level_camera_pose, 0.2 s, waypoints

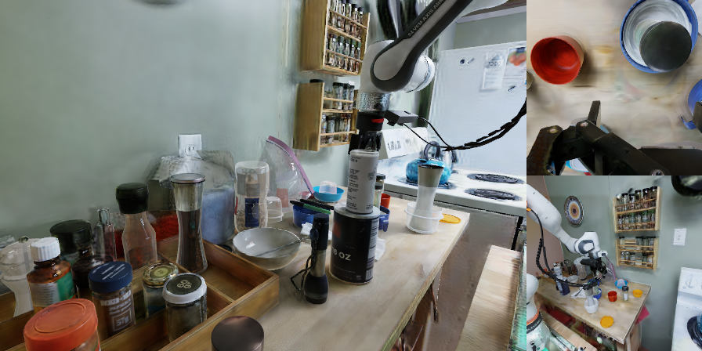R 302 154 822, -4 100 5, -72 1 -69, 87. Camera 313, 0 22 98, 100 -2 0
R576539456496600505428501431087

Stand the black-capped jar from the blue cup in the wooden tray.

R578538448498600502429500429088
